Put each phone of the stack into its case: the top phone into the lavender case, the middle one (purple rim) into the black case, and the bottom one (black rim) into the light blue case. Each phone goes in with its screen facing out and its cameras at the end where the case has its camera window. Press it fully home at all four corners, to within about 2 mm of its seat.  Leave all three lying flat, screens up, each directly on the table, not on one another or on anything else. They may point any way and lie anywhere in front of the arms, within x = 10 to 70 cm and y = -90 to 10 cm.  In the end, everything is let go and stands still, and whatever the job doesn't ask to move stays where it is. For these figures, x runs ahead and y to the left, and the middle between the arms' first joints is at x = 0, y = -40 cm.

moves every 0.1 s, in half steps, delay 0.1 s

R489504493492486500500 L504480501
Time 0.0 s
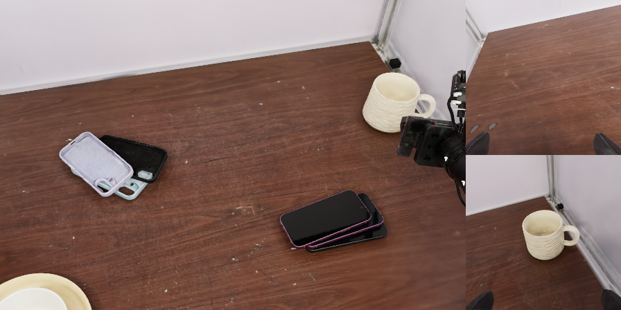C550 R583641384499538593599512496093 L375665354480543588597519513094

R476508488484470498500 L505458503498498500500
R456514476470444495500 L531454515497488495500
R437508469463422492500 L554448535496480491500
R416502462456400484500 L596466557489464483500
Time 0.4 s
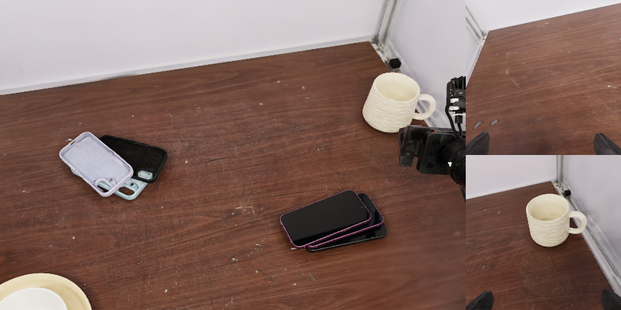C550 R582646381489548587599512506093 L378662354480545587597518513094

R402508453450386478500 L613486563481448475500
R393526439446376469500 L619498562478434472500
R394534427445372463500 L614510557474426469500
R399532420451370454500 L600516545474422469500
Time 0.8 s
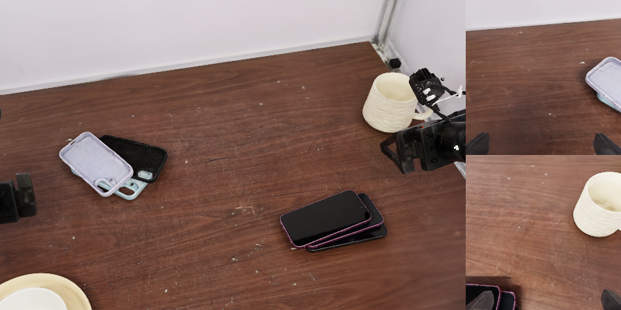C550 R570647378458572555584508554093 L406657369475554580596506526094

R401530414458368449500 L594516538476424470500
R409526414468370443500 L590514529480428473500
R421526414473374438500 L585514523481434475500
R436526420485380433500 L573512515484442480500
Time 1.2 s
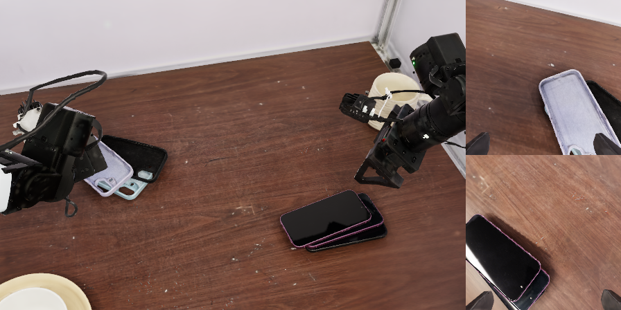C550 R556651372455588516544506590093 L425658378466565568587495549094

R449524429493386431500 L560510508485448484500
R464520441502400437500 L538508496486458491500
R476514453509412443500 L526502494489464495500
R489508469511432453500 L503502486492474500500
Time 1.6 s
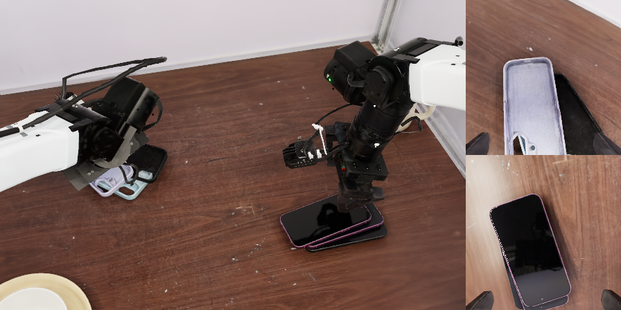C550 R541655363483598494485503599093 L440660384462574556573487567094

R495502478511446461500 L491498484493482505500
R505498489508466473500 L484498482494490507500
R509494496504482482500 L486494489498492508500
R511490498501492488500 L491492494501494506500
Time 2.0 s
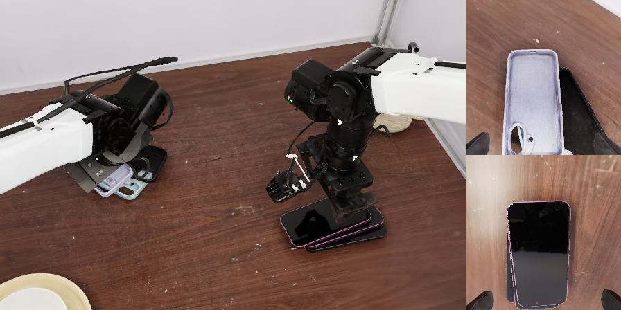C550 R539657360496600497464502593093 L440661382460576552570488571094

R511490498500494492500 L491492496501496506500
R507490497499496494500 L492492498501496506500
R505490497499496494500 L496492499501498506500
R505492497499498496500 L498496502
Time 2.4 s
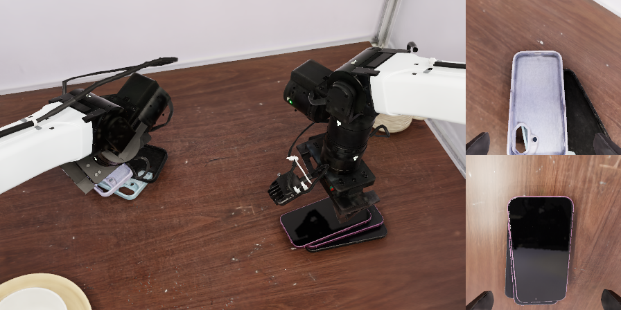C550 R540656360498600497463502593093 L439660381458575551568489572094

R503494497
R501500496
R501500496
hold
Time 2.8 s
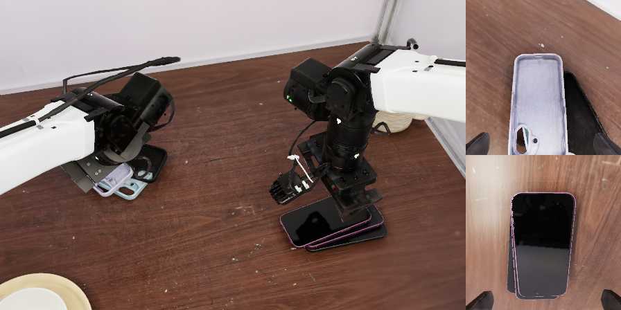C550 R540656360500600496463503593093 L439660381456574551568490573094

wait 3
L487516511
L474534523
L461550534500498500500
L454566541
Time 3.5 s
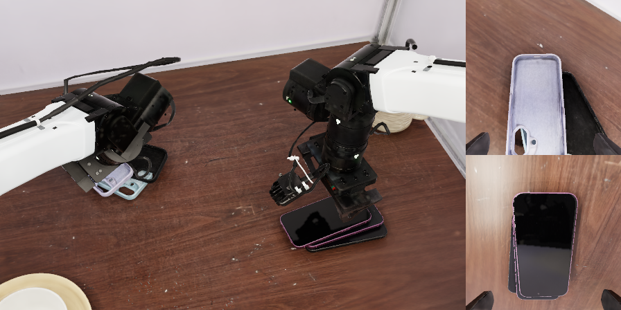C550 R540656360500600496462504593093 L438661383457574551568490572094

L457570537
L469566530
L487550520
L499538514
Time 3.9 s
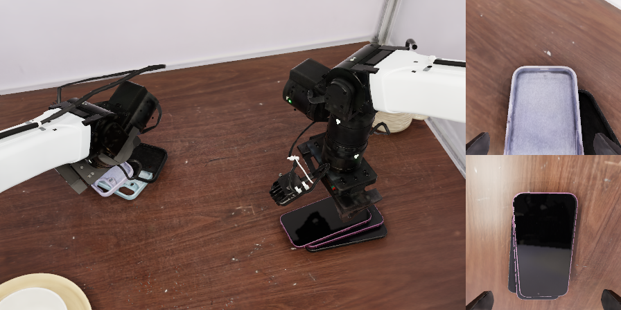C550 R540656360500600496462504593093 L431670387454573550567492574094

L504526509
L503520505
L502518500
L500516500
